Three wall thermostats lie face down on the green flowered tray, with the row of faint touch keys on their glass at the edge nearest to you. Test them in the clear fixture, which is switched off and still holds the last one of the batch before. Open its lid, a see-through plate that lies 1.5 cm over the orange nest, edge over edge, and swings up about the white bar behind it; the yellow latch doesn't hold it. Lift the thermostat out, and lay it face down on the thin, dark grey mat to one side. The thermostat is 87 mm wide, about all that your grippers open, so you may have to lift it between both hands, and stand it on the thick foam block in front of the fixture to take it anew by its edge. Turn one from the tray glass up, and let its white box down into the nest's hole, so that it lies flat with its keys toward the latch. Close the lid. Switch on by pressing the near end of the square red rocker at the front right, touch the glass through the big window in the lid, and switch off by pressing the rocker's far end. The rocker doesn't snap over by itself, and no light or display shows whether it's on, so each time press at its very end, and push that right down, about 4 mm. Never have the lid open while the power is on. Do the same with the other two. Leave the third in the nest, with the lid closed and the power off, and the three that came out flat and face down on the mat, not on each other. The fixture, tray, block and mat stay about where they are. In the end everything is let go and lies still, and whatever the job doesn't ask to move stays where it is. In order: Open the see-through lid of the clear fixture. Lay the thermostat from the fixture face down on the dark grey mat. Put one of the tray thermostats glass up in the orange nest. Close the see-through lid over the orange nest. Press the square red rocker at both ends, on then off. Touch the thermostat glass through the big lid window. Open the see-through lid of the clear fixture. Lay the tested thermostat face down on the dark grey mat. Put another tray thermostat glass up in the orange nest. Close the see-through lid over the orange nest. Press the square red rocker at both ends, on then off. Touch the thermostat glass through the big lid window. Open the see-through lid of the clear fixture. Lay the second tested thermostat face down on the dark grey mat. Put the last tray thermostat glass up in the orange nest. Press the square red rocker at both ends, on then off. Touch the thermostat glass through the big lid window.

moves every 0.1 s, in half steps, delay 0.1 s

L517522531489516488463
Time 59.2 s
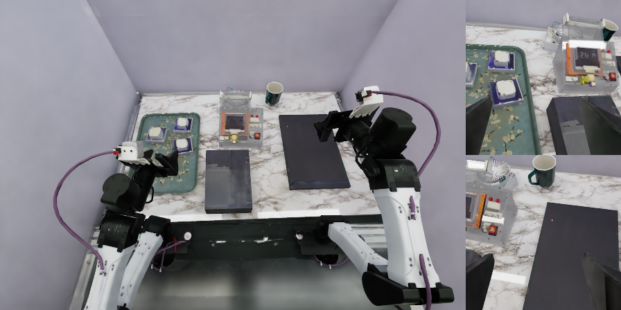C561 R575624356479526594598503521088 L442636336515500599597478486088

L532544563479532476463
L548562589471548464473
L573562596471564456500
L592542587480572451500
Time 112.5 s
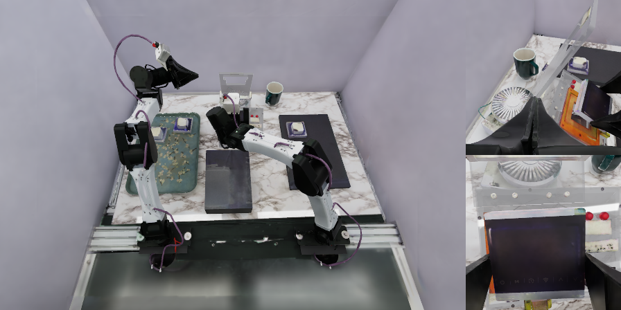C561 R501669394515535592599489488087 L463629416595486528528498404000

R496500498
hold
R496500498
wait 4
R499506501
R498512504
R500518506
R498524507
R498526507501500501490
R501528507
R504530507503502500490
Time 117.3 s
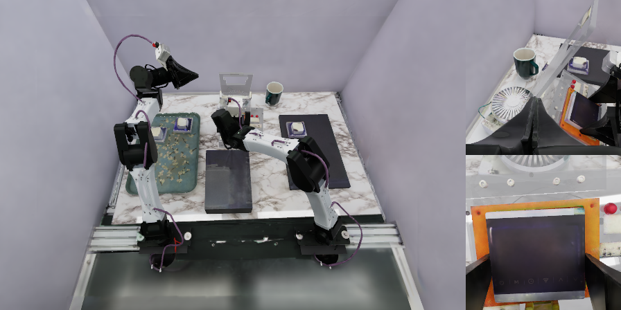C561 R501680398510541591599498490087 L463629417595486528528498404000

R501518501484492509490
R500518500485494508490
R500518500487496506490
R500516497489496502490
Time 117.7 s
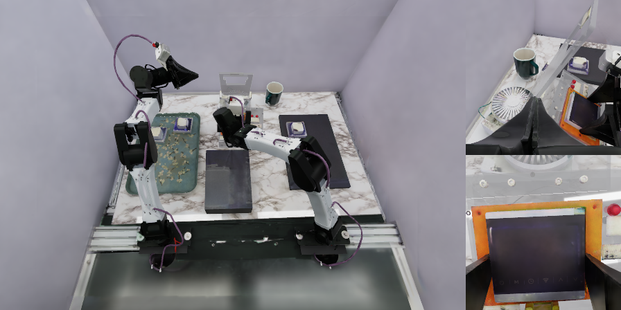C561 R501680398507543590600499492087 L463629417595486528528498404000

R500516497490498504490
R500516497490498504490
R500516497490498504490
R500516497490498504490
R500516497490498504490
R501506499494498503514
R500496500500500500500
R500486500503500503500
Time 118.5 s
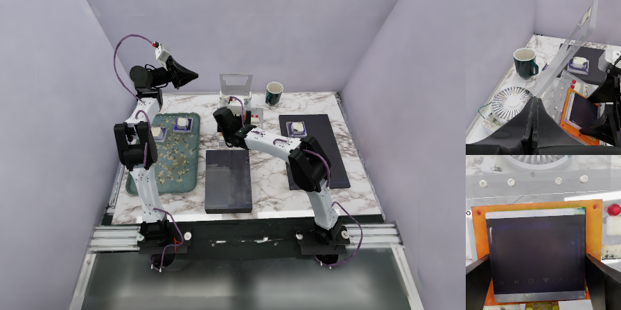C561 R501680398507543590600499492087 L463629416595486528528498404000

R501474499
R499474484498498504500
R499476472494496503500
R498478456491494502500
R497478443486492502500
R498466435484492501500 L528498510
R498458432486492499500 L554494521
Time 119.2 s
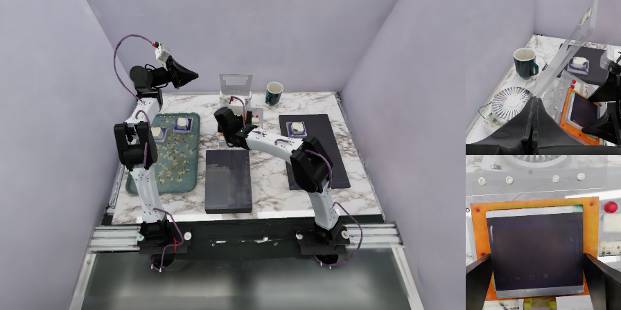C561 R501678396506545589600500493088 L463629417595486528528498404000

R498458438487494498500 L561494526
R500450441489494499500 L582492528
R504442445490496501500 L589502533
R504436448491498502500 L583510538494496500500
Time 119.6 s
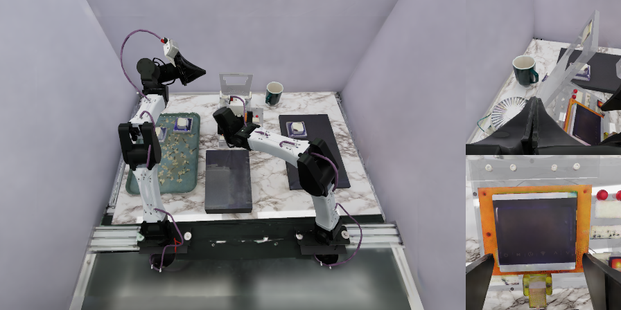C561 R502675390506549587600497495088 L474625419595485526526501404000

R529442455490498507500 L576520534493496501500
R553450460487498506500 L569540532490496501500
R571466465484498506500 L562556530487496501500
R589486468480498505500 L543562512487496504500
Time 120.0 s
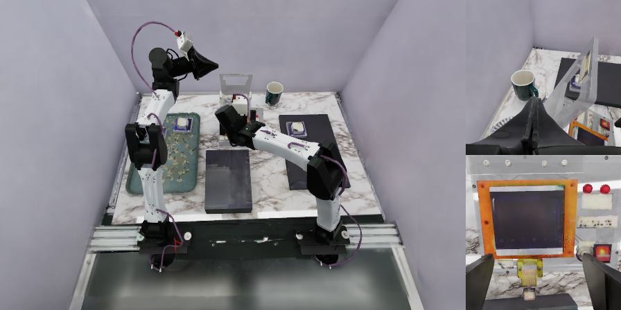C561 R506668386504551586600499496088 L485621419595485526527503404000

R599502473476498503500 L532562493488496505500
R596512470474496501500 L518564478488496505500
R592510468474494501500 L509552459491494508500
R590506465474492501500 L507530445498496510500
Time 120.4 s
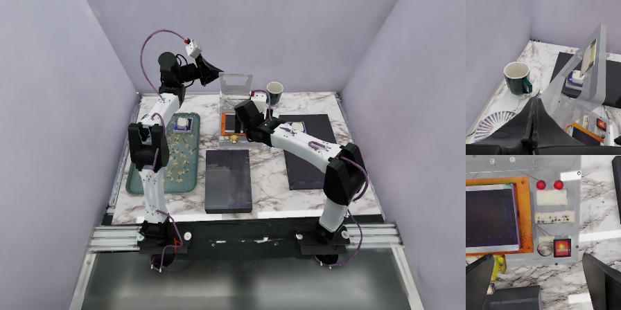C561 R522669386506558581600500493088 L488630418595489529529496404000

R587506465474492501500 L508522437501496513500
R588506464474492501500 L511536431499496523500
R588510464473492500500 L512560427491494529500
R561510464476490500500 L514568444489496526500
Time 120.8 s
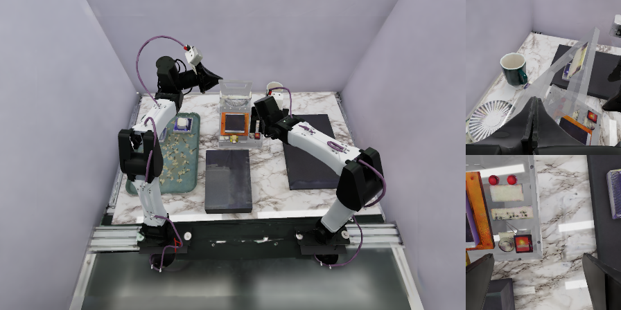C561 R537670384506565576600501492088 L488629407594495534534500406000

R532508466482490500500 L513588448484496530500
R504506469487490501500 L511606452481494533500
R494506470490490501500 L508604464480494529500
R496504471490492501460 L508610461479494530500
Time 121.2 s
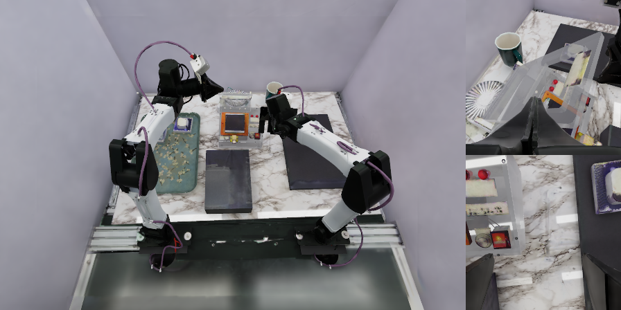C561 R542671384504568573600500494088 L488636400592509539539501408000

R497500473492494500460 L508610464480494532500
R497498476493494501460 L504596469483496526500
R498496477493496501460 L507604472483496529500
R497498484496496501460 L505610476481494530500
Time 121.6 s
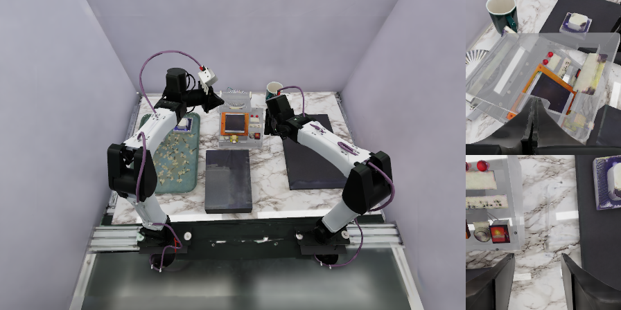C561 R542670382503570571600500495031 L489647396588524542543500410000

R496502490497498500470 L505594482485496525500
R496504496497500500492 L505600485483496526500
R499504499 L506604492482494527500
L504606499483494526500
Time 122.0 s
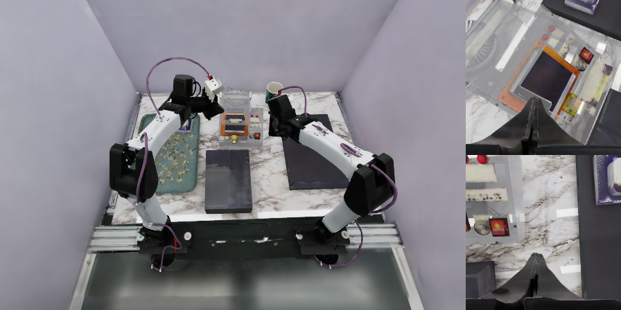C561 R542670380503571570600500496000 L488656394581537545548501412000

R498502504 L508610503480496523500
R470506514 L507606507482498519500
R442510525 L505602512481500515500
R416514535 L507588510484502512500
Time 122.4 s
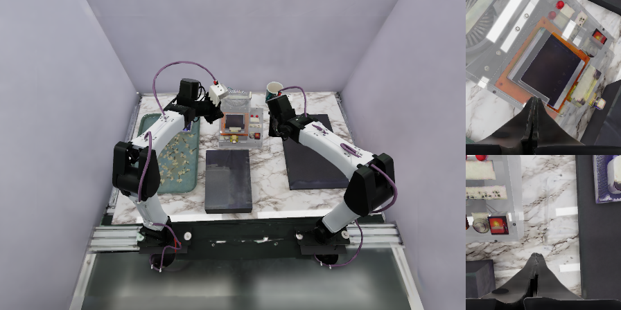C561 R540671380502572570600500497000 L487665395575547546552502415000

R430512533 L512566508488504508500
R450520529503506500500 L522548510488502508500
R466526525504510499500 L535532512488500511500
R479530527506510500500 L553506514485494513500
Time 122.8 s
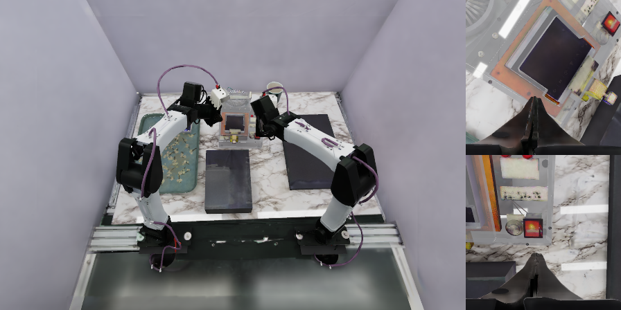C561 R529675382500573568600500500000 L487669396571553546554502416000

R484536528507510499500 L562496509482492516500
R489526523508508500500 L552504504481492512500
R495532521508506500500 L543518499477490513500
R498544515506506500500 L533536497474488513500
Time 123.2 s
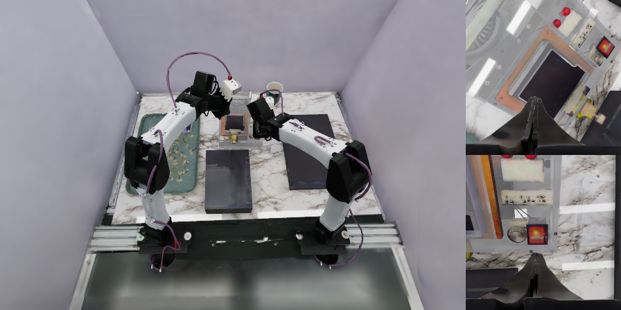C561 R527678384501572569600500499000 L495660398566557549556506417000

R499544514504506499500 L527544500474490510500
R499532514504506499500 L524560497478494506500
R496518517506506500500 L517570495481496503500
R498510515506506500500 L514572501484498501500
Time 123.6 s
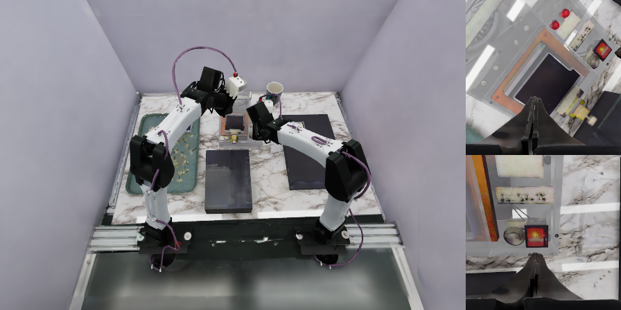C561 R527682384501573569600500499000 L497660398561562549560505420000

R499512514506506500500 L517570501486500499500
R501512513504506499500 L518572500487502498500
R501512510504506499500 L521572503489502497500
R501512507 L522572504489504497500
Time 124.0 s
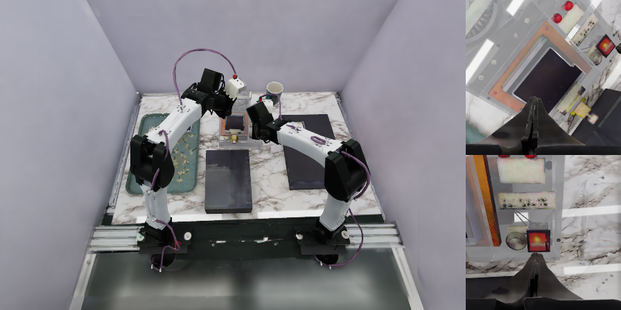C561 R527683385502571570600500497000 L496664397559564548561504421000

R501506501 L522568504490504495500
L522562507493504495500
L524562505492504497500
L522554504492504497500
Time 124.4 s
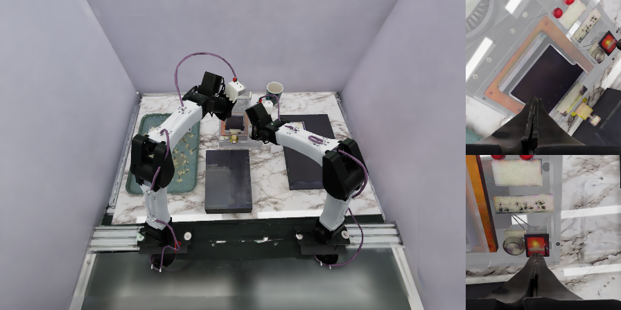C561 R527684386503571571600500496000 L496666397559565548561503421000

L524548505493504495500
L524550505493504495500
L524548505493504495500
L521548503492504497500
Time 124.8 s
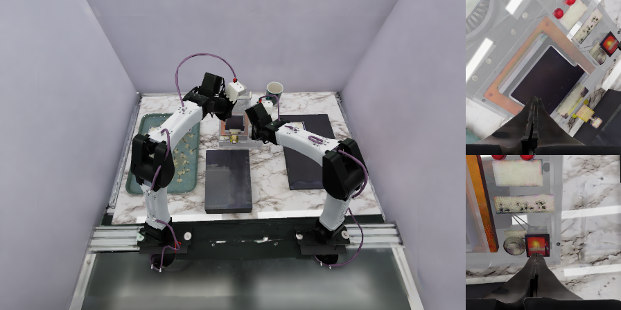C561 R527684386503571571600500496000 L497668398559564548561503421000

L517534498492504497500
L510512496496504496500
L506492497
L503486497
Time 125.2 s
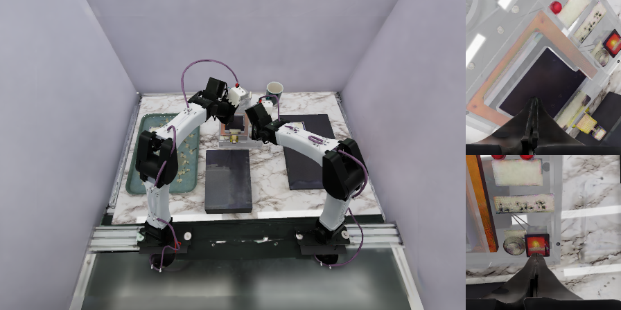C561 R527684386503571571600500496000 L499674398561566545560500420000

L500490497
L497492497
L496492498
L496492498
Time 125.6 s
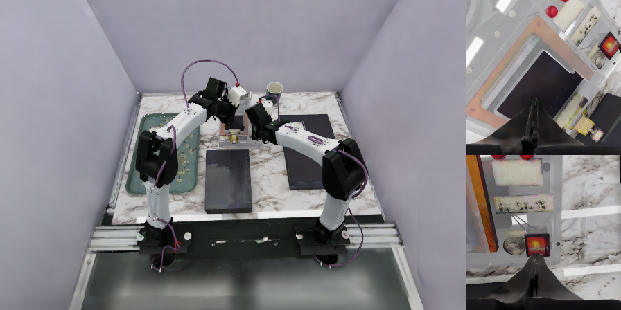C561 R527684386503571571600500496000 L499674398562565544559499419000

L497490500
L497492500
L497492500
L497492500
L497492500
L497492500
L497492500
L497492500
L497492500
L497494500
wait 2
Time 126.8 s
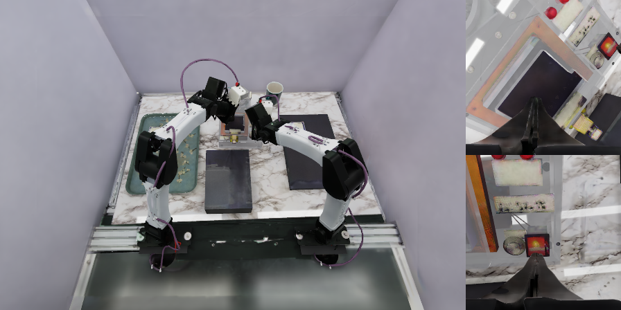C561 R527684386503571571600500496000 L499672398562565545559499419000

hold
hold
hold
hold
R497506500497498500500
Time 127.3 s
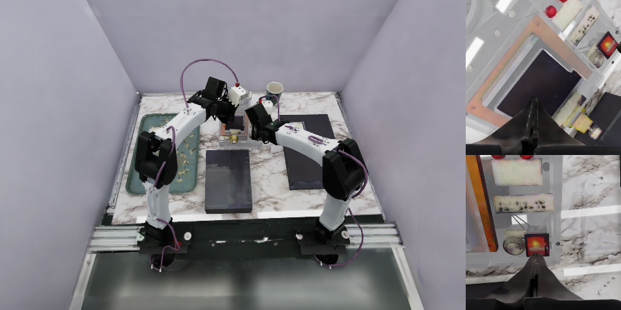C561 R527684385503571570600500496000 L499673397562565544559499419000

R494514500496498501500
R494526500494498500500
R497536500492498497500
R497546500490498495500
R499558499488498492500
R499568499485500492500
